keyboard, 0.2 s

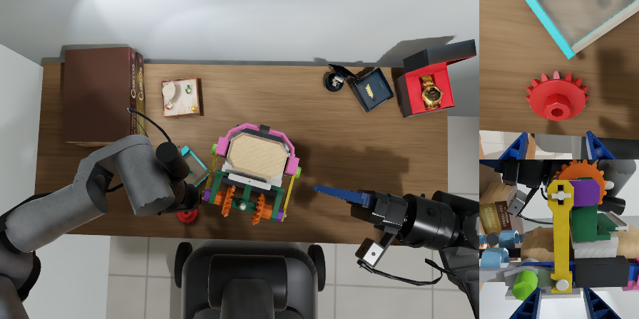R 132 623 -15, -96 0 29, 0 -100 0, 31. L -166 789 -69, 2 96 -26, 100 1 10, 40. Camera 858, -4 100 6, 100 4 0

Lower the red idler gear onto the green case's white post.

L> a1 f1 q8
